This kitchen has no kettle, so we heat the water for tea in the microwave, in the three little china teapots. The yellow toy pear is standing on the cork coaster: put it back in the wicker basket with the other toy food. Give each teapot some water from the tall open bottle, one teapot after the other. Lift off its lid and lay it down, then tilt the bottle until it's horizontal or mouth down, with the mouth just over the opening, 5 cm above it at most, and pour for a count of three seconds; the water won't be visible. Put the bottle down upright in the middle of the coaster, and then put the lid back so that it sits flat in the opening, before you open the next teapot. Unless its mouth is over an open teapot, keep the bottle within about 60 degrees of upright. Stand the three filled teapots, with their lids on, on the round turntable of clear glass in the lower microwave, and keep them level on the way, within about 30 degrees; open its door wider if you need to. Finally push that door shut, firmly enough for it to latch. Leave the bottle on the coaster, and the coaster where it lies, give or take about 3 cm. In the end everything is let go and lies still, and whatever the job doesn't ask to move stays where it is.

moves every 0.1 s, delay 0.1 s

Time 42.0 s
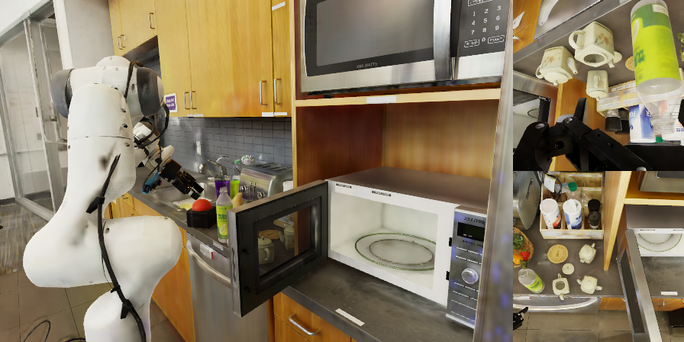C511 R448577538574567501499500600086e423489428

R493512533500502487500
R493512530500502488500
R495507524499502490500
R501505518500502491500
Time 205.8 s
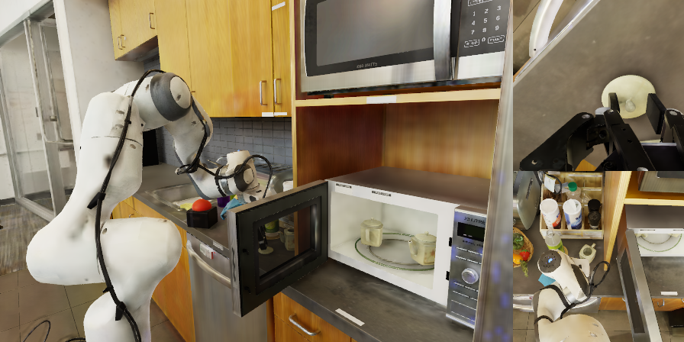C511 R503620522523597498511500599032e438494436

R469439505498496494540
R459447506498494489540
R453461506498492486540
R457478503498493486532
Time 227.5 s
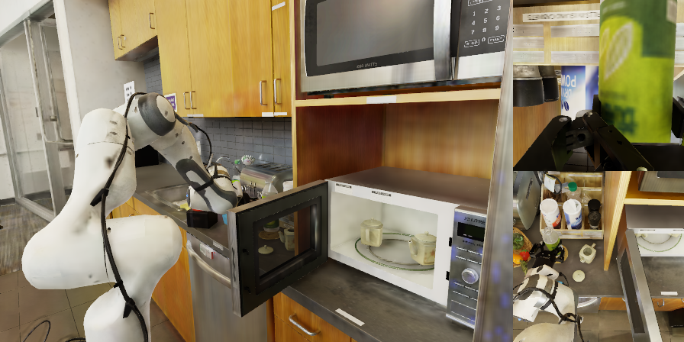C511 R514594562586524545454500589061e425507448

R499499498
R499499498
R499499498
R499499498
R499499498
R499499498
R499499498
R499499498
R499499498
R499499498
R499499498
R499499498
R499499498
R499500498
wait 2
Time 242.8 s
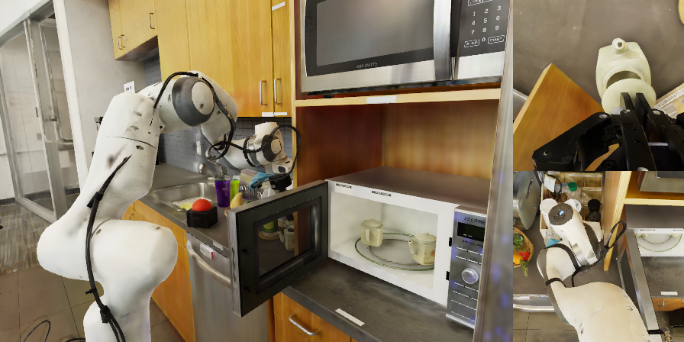C511 R527599529523597497511500599009e452496435

R499514501
R500513502
R500511503
R500510504
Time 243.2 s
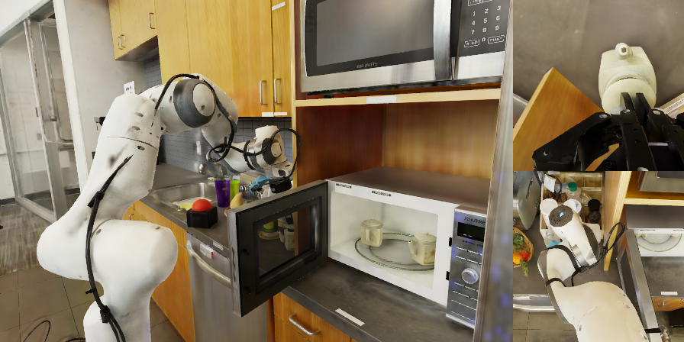C511 R527602528523597496511502599009e452497436

R500509504
R500509503
R500509503
R500507503
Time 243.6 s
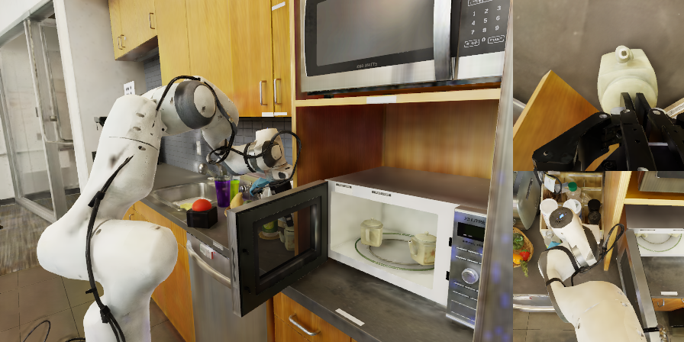C511 R527604528523597495511502599009e452498437

R500506503
R500504502
R500504502
R500504502
R500503502
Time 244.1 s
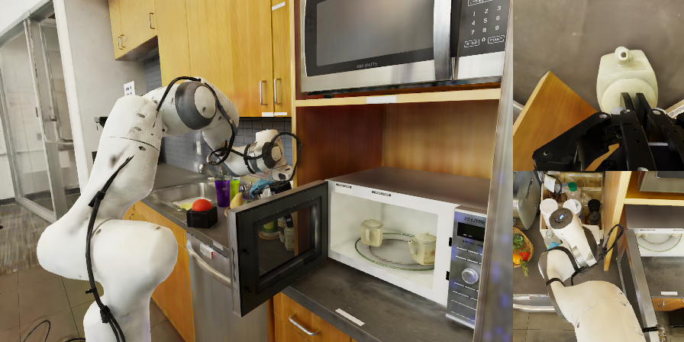C511 R527605529523597496511502599009e452498437

R499503501
R499502500
hold
hold
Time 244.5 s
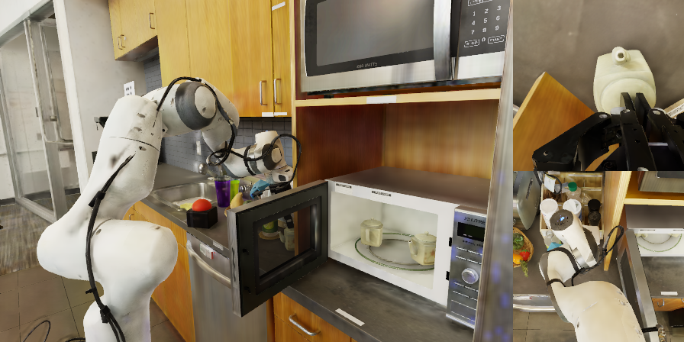C511 R527606529524597497510500599009e452499437

R498500499
R498500499
R498500499
R498500498
R498500498
R498500498
R498500498
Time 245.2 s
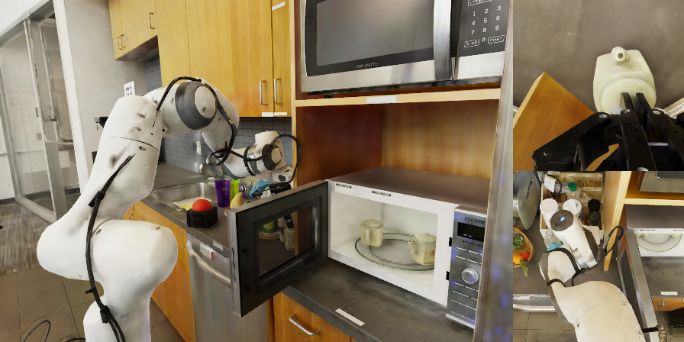C511 R528606529524597498511500599009e452498437

R498500499
R499500499
R499500499
hold
R499500499499500500523
R500500499499500500523
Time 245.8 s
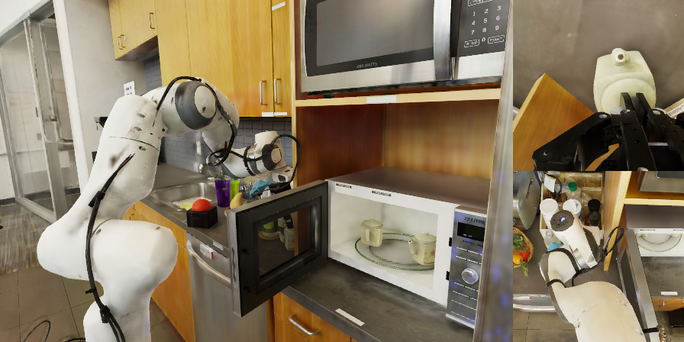C511 R527606529524597498511500599010e452498437

R500499499499500500523
R501499499499500500514
R502498500499500499505
R502497500
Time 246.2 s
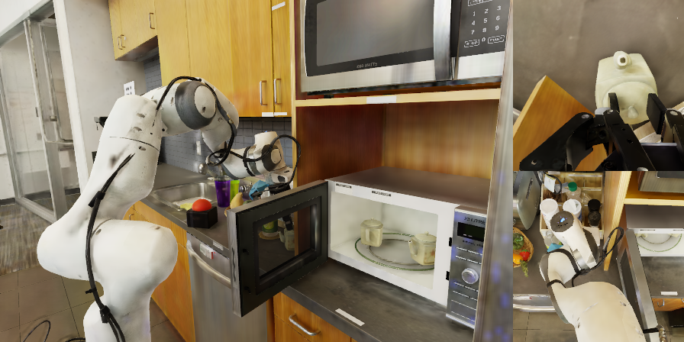C511 R527606529523597497511500599033e452498437

R502497500
R502497501
R502497501
R502497501
R502498501
R501499501
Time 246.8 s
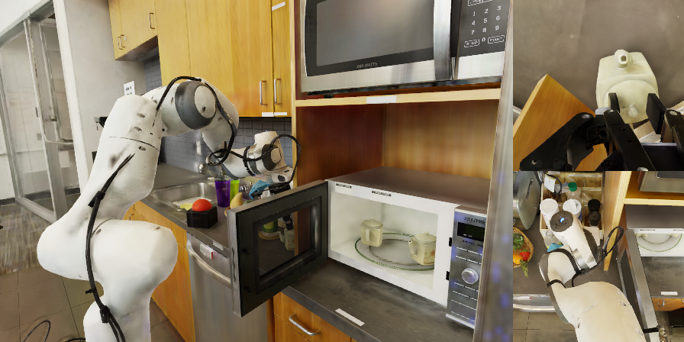C511 R527606529524597497511500599032e452498437

R497485499500500498540
R493471498500499497540
R490471491499497490540
R489477484499494484540
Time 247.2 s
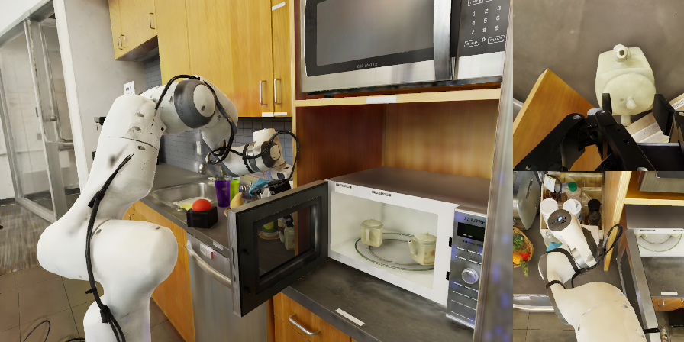C511 R527602529527596497510501599049e451497436

R486490478499493479532
R484501477500492478524
R482509480501491478514
R481511483502491479506
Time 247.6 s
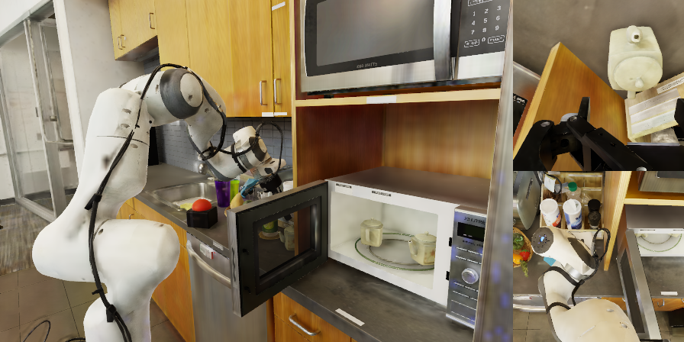C511 R526596525548588496505502600083e445492431

R479514489503491480500
R478516493503491481500
R477518499503491483500
R479519503502492486500
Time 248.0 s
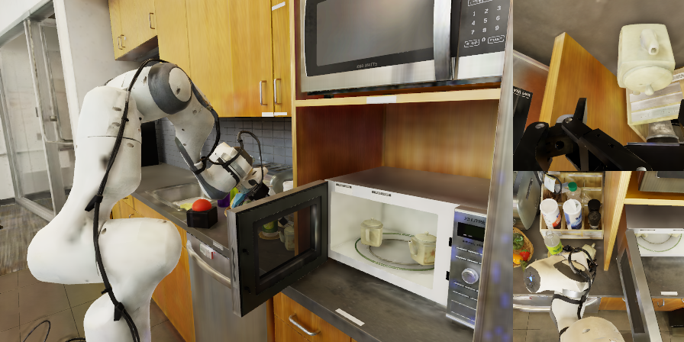C511 R522599523568573500498502600086e439490430

R482519506502493489500
R488517505501495493500
R491516505501496495500
R493515505500497496500
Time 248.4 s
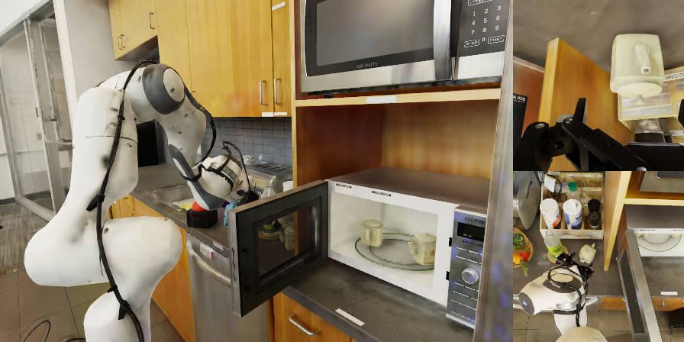C511 R518601524577564506493500600086e435490431

R493515505500497496500
R493516505500497496500
R493516506499497496500
R493515506499497496500
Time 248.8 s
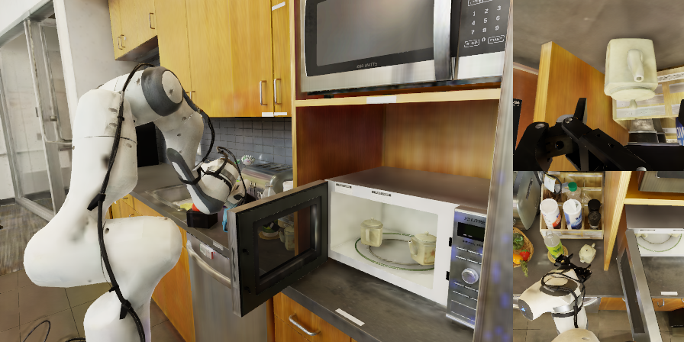C511 R516603525580560508491499600086e434492433

R495513504499498497500
R497510503
R499508502
R500506502
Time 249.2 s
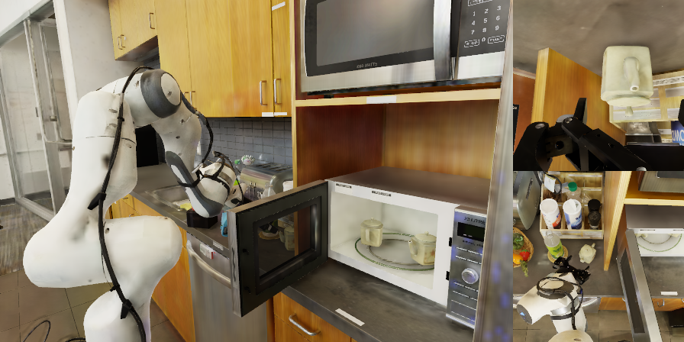C511 R515605526581558509490499599086e432493435

R500506502
R499506503
R498506503
R498504503
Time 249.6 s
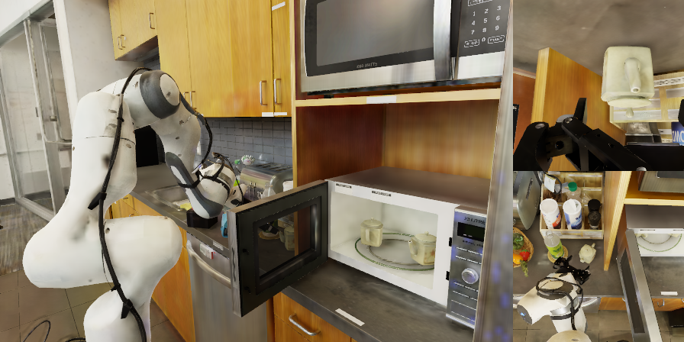C511 R515606526582557509489500599086e432494435

R499503502
hold
hold
hold
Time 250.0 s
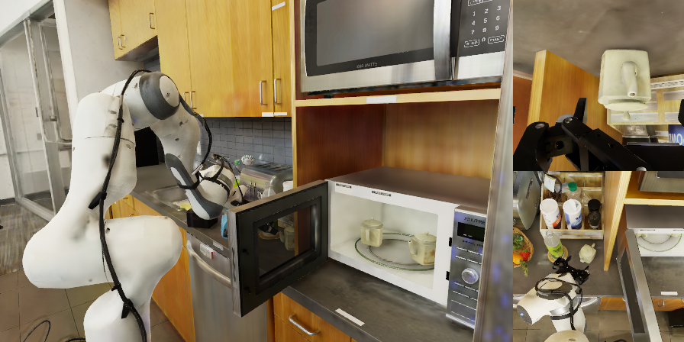C511 R515607527582557509488500599086e431494436

hold
hold
hold
R511508500500500502500
R524517501
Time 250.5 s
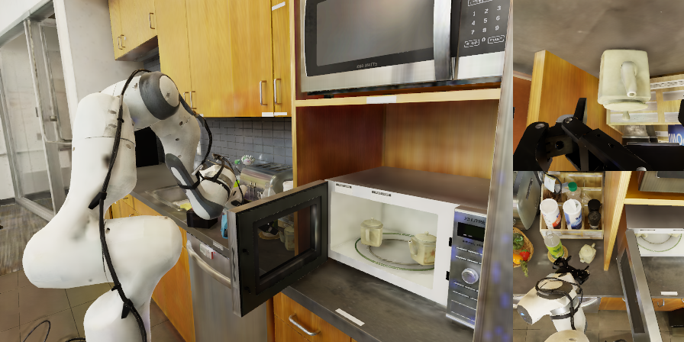C511 R515607527582557510488500599086e431495437

R533523502
R538527504499500502500
R533524506
R526520507
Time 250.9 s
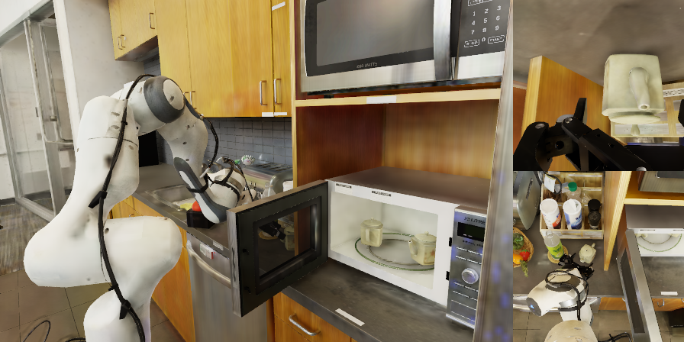C511 R523612526580559509489499599086e434497440

R516513507
R509508506
R504504505
R503502503
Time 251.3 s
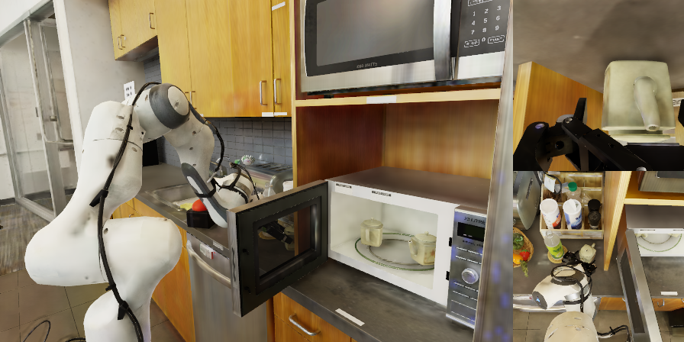C511 R527616527580559509489500599086e435501444

R502501502
R502501501
R502502501499500501460
R502502501499500501460
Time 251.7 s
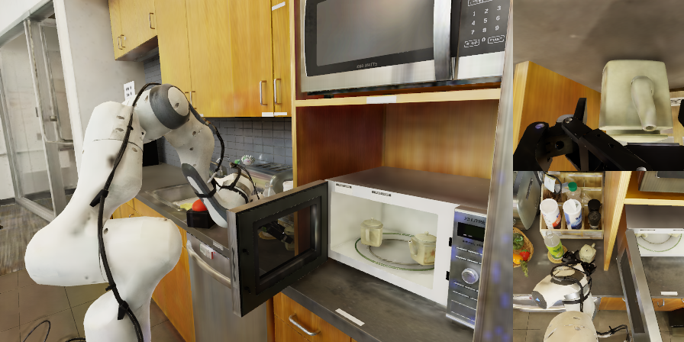C511 R528616528580559510488500599084e435502444

R501502501499500501460
R500502501499500501460
R499501500499500500460
R498501499499500500460
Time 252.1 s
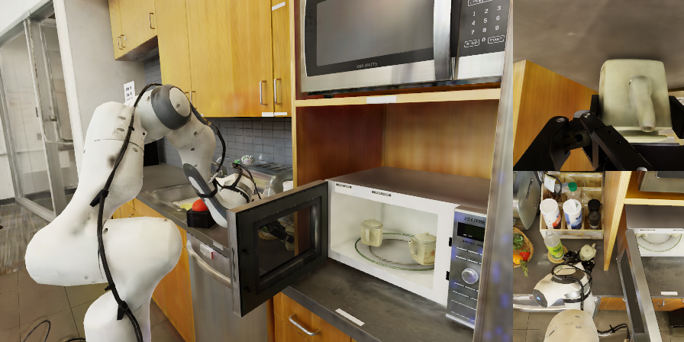C511 R528616528580559510488500599064e436502445

R498501499499500500460
R498501499
R498501499
R498501499
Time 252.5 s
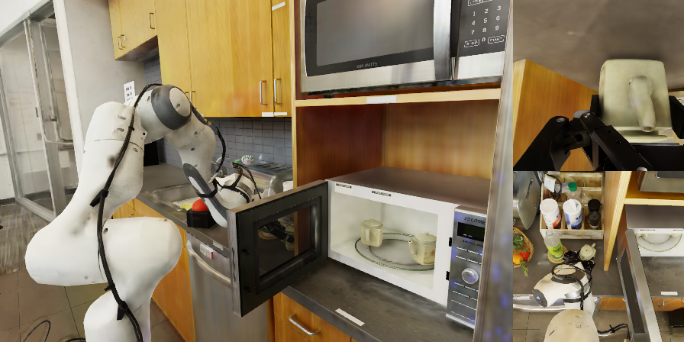C511 R528616528580560509488500599064e436502445

R498501499
R498484498
R499467498
R492447494500496501490
R487428489501493502490
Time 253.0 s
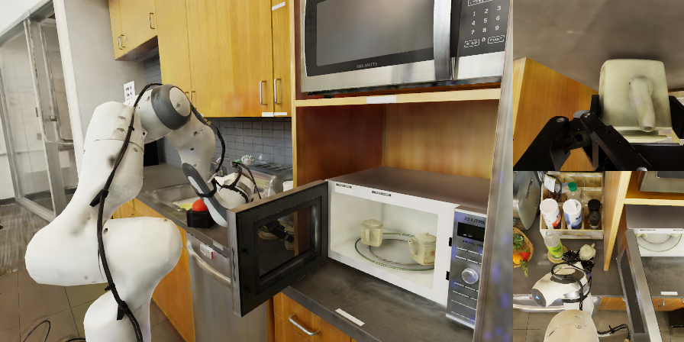C511 R528615529579560509488501599064e436500443

R475418477501487504490
R477434474500489503490
R469437464500485504490
R464439458499482505490
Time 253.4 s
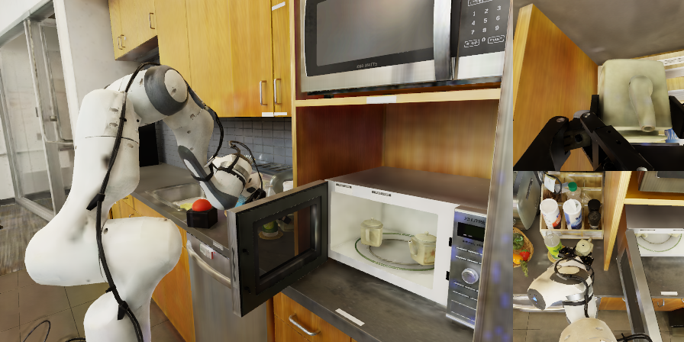C511 R524597529577562517478501597064e438490430

R459435454499479506490
R467449461500484505490
R467446457500483505490
R467445454499481505490
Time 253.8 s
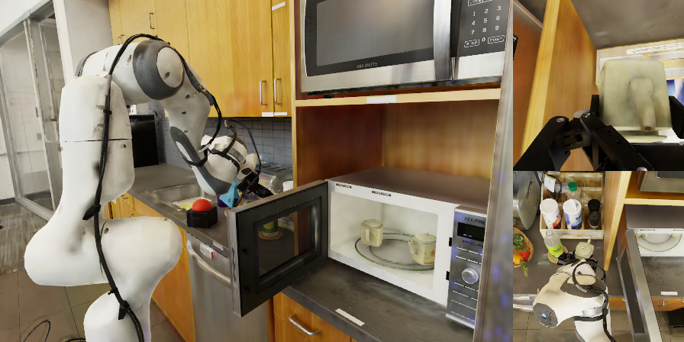C511 R516581521570565528462501592064e441481407

R467439449499479504490
R468434444500478504490
R474452453501484504490e516511398
R478454449501485504490e513521398
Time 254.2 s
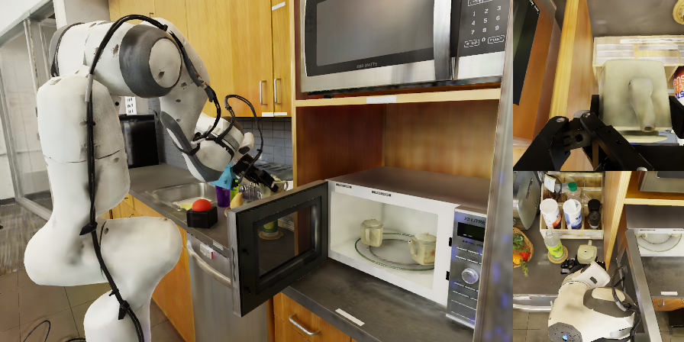C511 R510563511563567539445503584064e446479381

R482455446501485503490
R490450441502486501490
R496445435503486500490
R507449430505489498490
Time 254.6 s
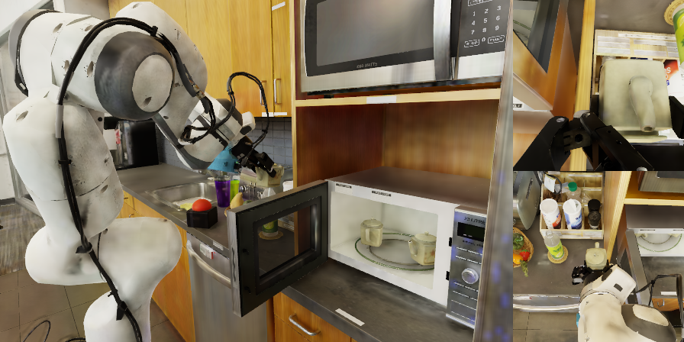C511 R508549499556568547434502575064e448485356

R515455429507491497490
R519470437508493497490
R521484446507495498490e489548443
R521493455506496498490e490541457
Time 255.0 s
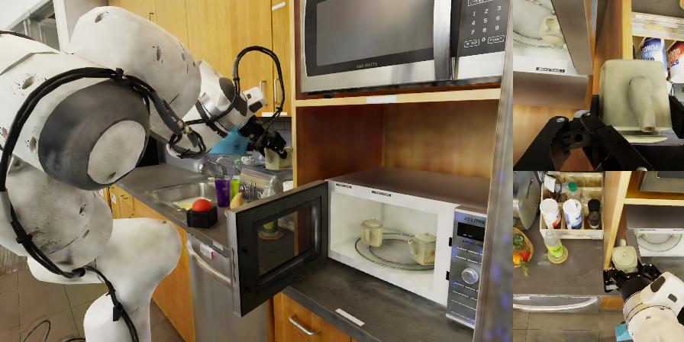C511 R515533480556563554430503571064e446497334

R514499470505496499490
R517505476505496499490
R521511479506495499490
R528515476506496499490
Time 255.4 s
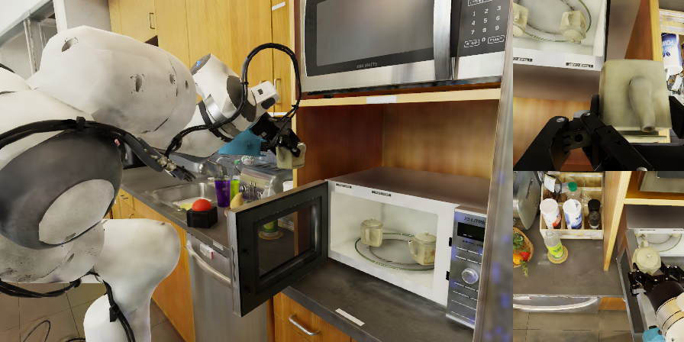C511 R522531469557560556429502570064e443506325

R522514482505496499490
R521518484505496499490
R521523487505496499490e504513491
R525529486505495499490e506510493
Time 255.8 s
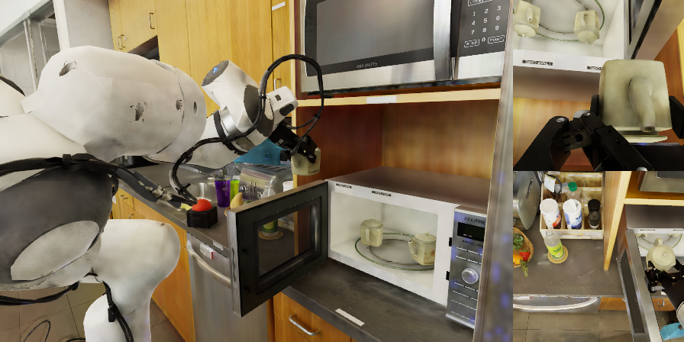C511 R532535462557559558428502569064e443509321

R518525490504496499490
R519528492503496499490
R520532495503496499490
R524538496502496500490
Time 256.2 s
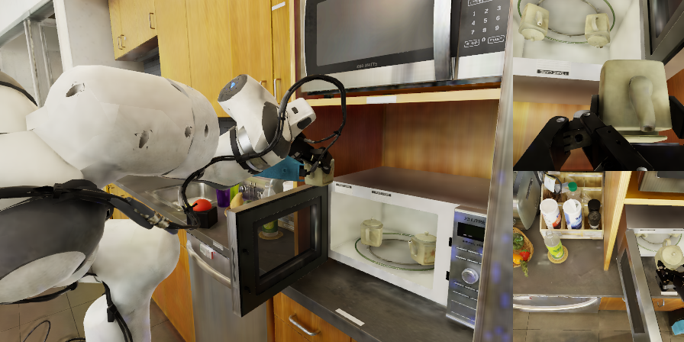C511 R539541456556557560426501568064e443511320

R518531499502497500490
R519531502502497500490
R521532505502496500490
R525539505501496501490
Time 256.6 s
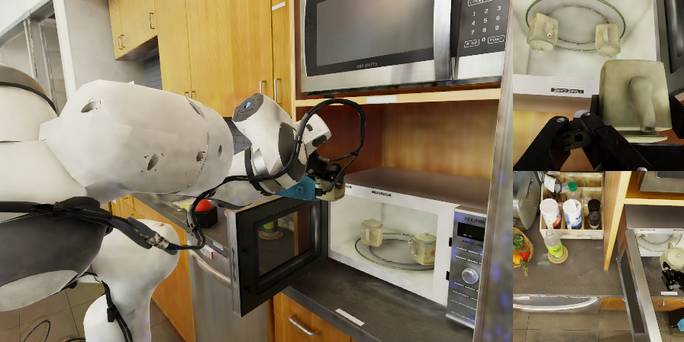C511 R546550452556556561426501567064e446512320

R527544506501495501490
R527545507501495501490
R526545509501495501490e541497516
R525545509500496501490e541499517
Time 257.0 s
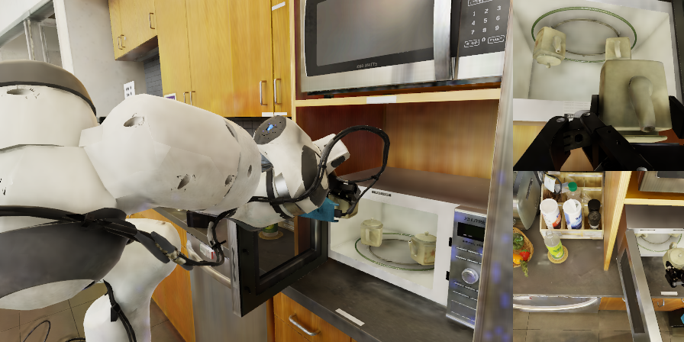C511 R554561450554557562425500566064e452512322

R524546510500496501490
R523546510500496500490
R524546513501496501490
R524546516501497502490
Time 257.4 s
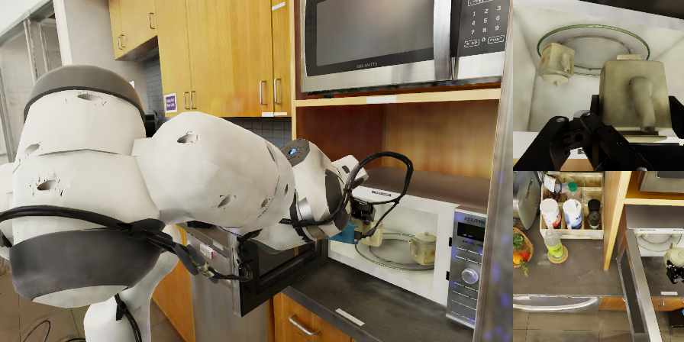C511 R562573448552559562423502564064e462514324

R522541518502498502490
R524537525502499502490
R526534531503500502490
R521529530504500502490
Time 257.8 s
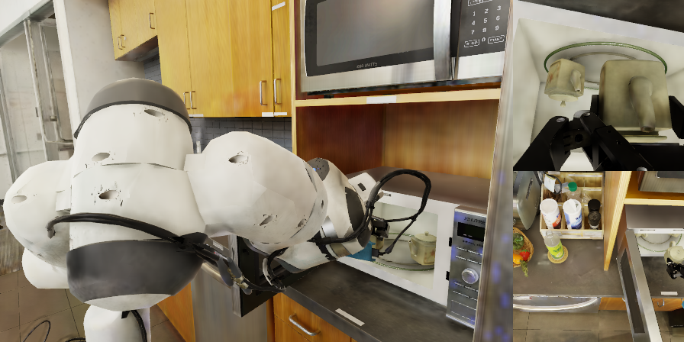C511 R571583449552560560423504564064e472517328

R523528535504501503490
R524527539504502503490
R527526543504504503490
R526525546504504503490
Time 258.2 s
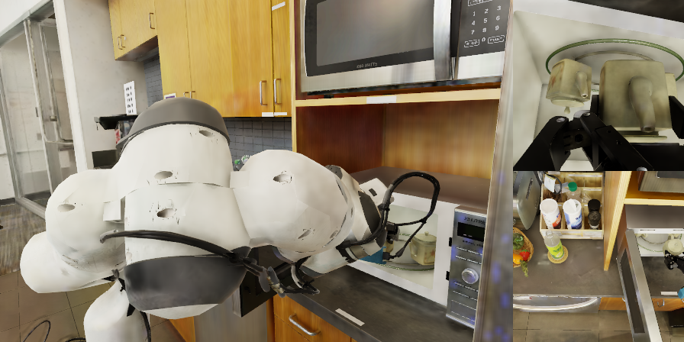C511 R579587455554560559425504566064e481522332

R518522540504503503490
R514522537504502503490
R512521532503502503490
R510522529503502503490
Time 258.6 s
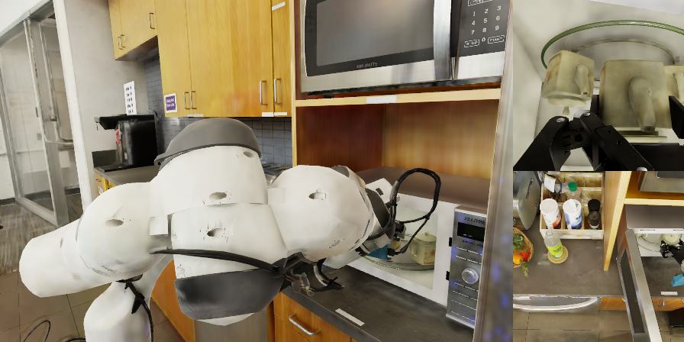C511 R587589463556560557427503569064e490528337

R508521528503501502490
R505522527502500502490
R502523526502500502490
R500523524502500502490
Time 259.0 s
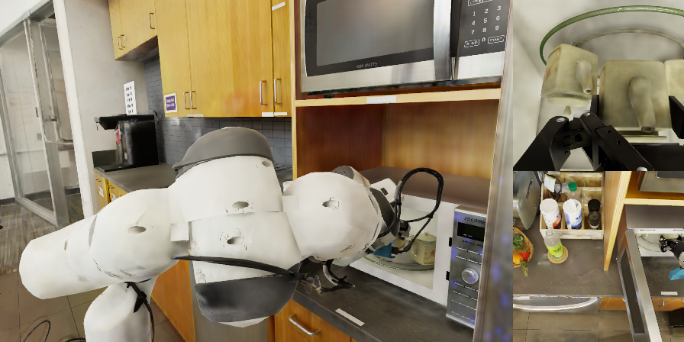C511 R592590466558559556429502570064e493531340

R499523523502500502490
R498523523502499503490
R498524523502499503490
R496523521502499503490
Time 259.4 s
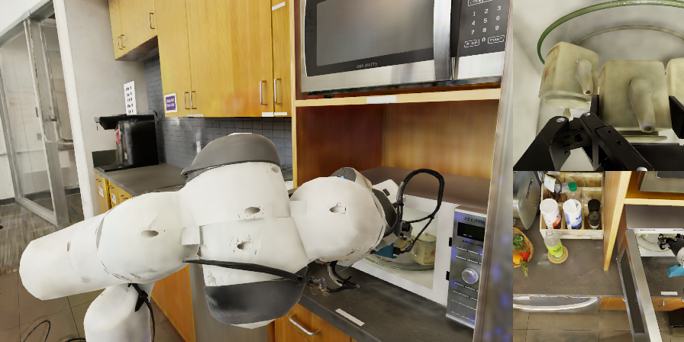C511 R594591468558559556430502571064e496533342

R494522520501499502490
R492520518
R491520517
R490519517
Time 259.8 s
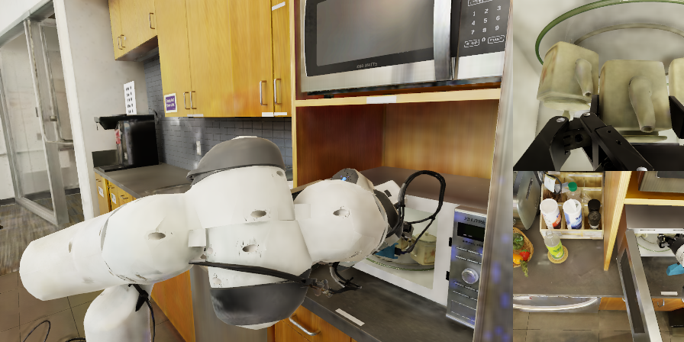C511 R595592469558559556430502571064e497534343

R490519517501499502490
R491517515501499502490
R494512511
R498505505
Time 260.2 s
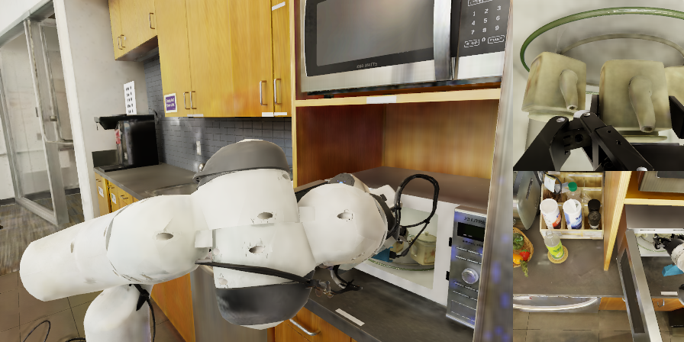C511 R593596473557560556429501570064e498535344

hold
R502497497
R501497497
R500498497e498502497
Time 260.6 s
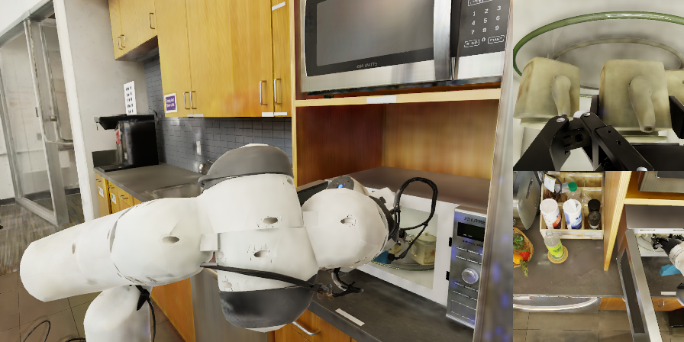C511 R593597474557560557429500571064e499536345

R499498498
R498498498
R498498498
R498498498
R498499499
R497500499
